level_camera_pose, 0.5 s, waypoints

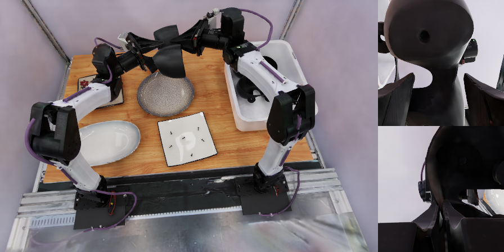R -48 488 583, -93 10 36, 11 99 -1, 7. L -96 514 566, 84 -12 53, -14 -99 1, 63. Camera 847, -1 88 47, 100 1 0
R488622396407510536511599499007 L476629391584488553486401501063

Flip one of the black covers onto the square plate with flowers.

R488623396408510537511599499000 L477628393583486553485401497010
